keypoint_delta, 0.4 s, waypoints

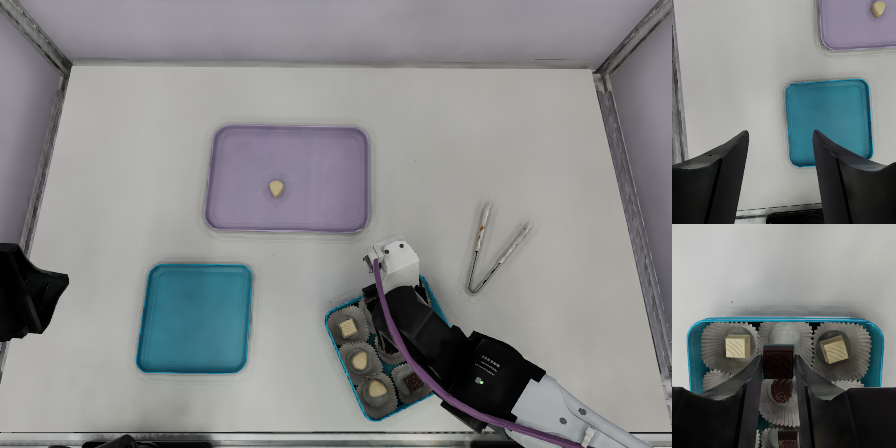R 74 667 88, -32 75 58, 91 7 42, 25. L -341 484 98, 7 66 75, 100 -1 -9, 50. Camera 760, 0 95 32, 100 0 0

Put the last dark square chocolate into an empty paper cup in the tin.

R500507501519503505489501491 L500501500505499500496499500
